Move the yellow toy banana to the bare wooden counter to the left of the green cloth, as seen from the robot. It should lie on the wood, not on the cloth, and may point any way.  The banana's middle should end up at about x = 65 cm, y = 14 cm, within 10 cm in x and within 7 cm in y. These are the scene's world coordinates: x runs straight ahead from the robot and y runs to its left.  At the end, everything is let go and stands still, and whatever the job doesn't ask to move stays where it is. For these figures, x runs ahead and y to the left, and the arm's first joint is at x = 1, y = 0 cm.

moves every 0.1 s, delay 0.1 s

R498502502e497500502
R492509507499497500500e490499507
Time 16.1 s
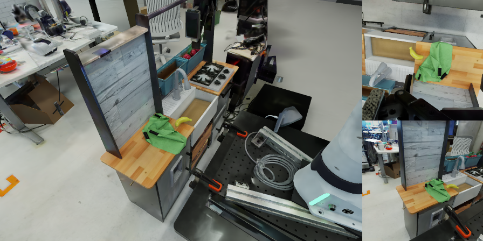C546 R515559379507598516461518410084e614479309

R483519516497493500500e478498515
R472532528496488500500e463497526
R463547540494485500500e448499538
R457561552492482500500e435503550
R453575560491480500500e426510560
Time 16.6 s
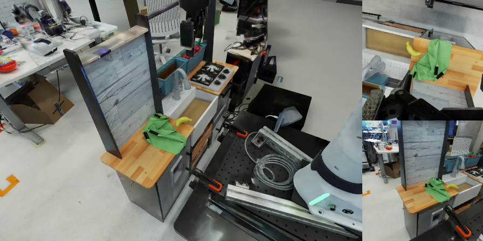C546 R509568384506599515472516405084e606479315

R453588567491478501500e420519569
R457601571491477501500e419530574
R463612572492477501500e421541578
R473581553494483501500e443535559
R479586551495483502500e448542558
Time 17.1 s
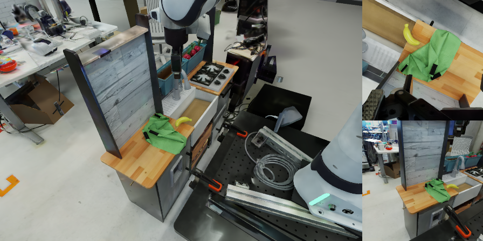C546 R498603406504600506498506400084e581486336

R484592549495482503500e453550557
R492606551496480503500e455559561
R502617552497481503500e457568562
R508619548498482503500e463573559
R512609541498484502500e470571551
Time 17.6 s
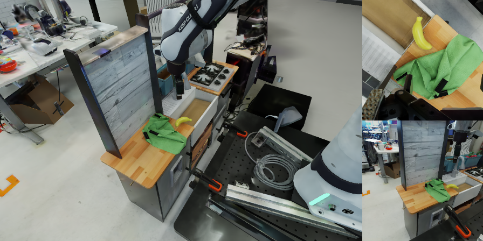C546 R497640421502600501521501402084e565503355

R511592533499486502500e478564541
R508570526500488502500e485552531
R502545520500492503500e491536520
R497522515501495503500e496521511
R494506512501497502500
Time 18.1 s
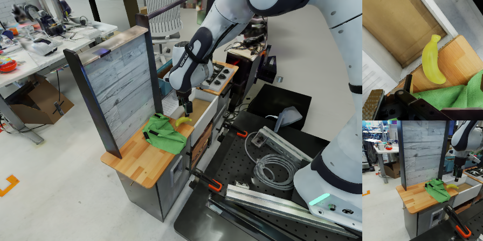C546 R504671429502600499535498406084e557522369

R494498510
R495496508
R496498507
R498498505
R498499505
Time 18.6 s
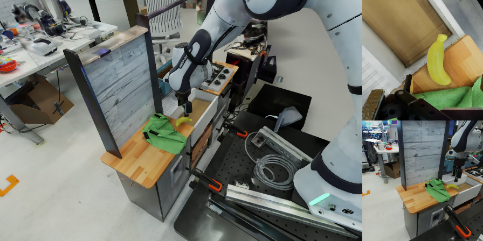C546 R503672430501600500537499407084e557524370

R499500503
R500501502
hold
hold
hold
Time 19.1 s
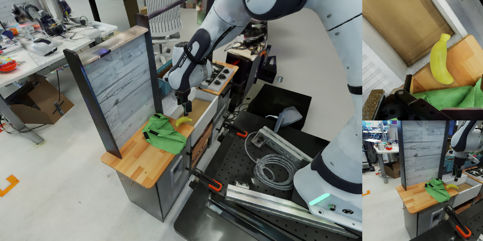C546 R502672431500600500537500407084e557524370

hold
hold
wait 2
R498514500500499500473
R497525500500498500473
R496529500500497500476
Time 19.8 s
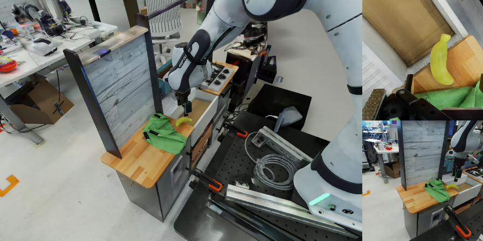C546 R502673431501600500537499407077e556526370

R495531500500497501486
R494529501501498501495
R494524502
R493520502
R493515502
